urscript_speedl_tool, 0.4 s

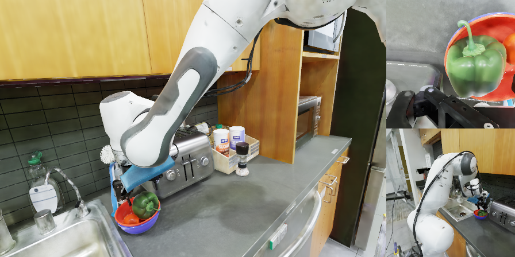R -189 352 504, -2 97 26, -79 14 -60, 86. Camera 438, -2 26 97, 100 7 0

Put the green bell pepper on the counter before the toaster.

speedl(in_tool([0.000, -0.001, 0.033, 0.00, 0.00, 0.00]), a=5)
rq_move(0)
